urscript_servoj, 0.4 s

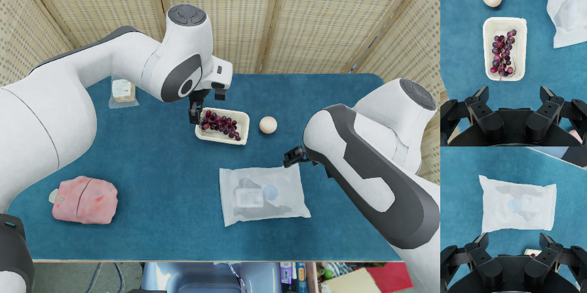R joints 4 -4 -8 -136 19 126 107, 471 -233 211, -5 27 -96, -21 94 28, 85. L joints 17 30 -40 -98 22 120 19, 629 52 202, 0 0 -100, -100 8 0, 85. Camera 247 -19 860, 37 1 -93, 5 -100 1
servoj([0.0743, -0.0713, -0.1405, -2.3747, 0.3259, 2.2048, 1.8632]) # right
rq_move(1) # right
servoj([0.2938, 0.5277, -0.7001, -1.7141, 0.3767, 2.0965, 0.3338]) # left
rq_move(0) # left

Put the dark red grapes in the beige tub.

halt
